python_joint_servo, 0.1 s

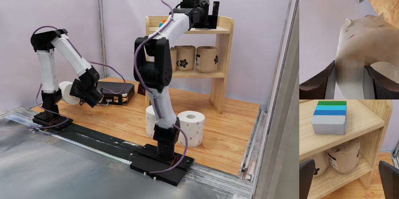R joints 1 63 82 -19 -1 1, 357 -297 470, 100 3 0, 3 -100 -1, 88. L joints -68 91 37 -82 -60 -26, 157 288 137, 68 64 -37, -51 5 -86, 31. Camera -668 -616 553, 80 45 -38, 49 -87 0
right.servo_j([0.020, 1.094, 1.433, -0.329, -0.018, 0.016])
right.gripper.move(0.088)
left.servo_j([-1.184, 1.590, 0.650, -1.426, -1.043, -0.461])
left.gripper.move(0.031)

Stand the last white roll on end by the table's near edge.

left.servo_j([-1.180, 1.598, 0.655, -1.435, -1.039, -0.461])
left.gripper.move(0.000)
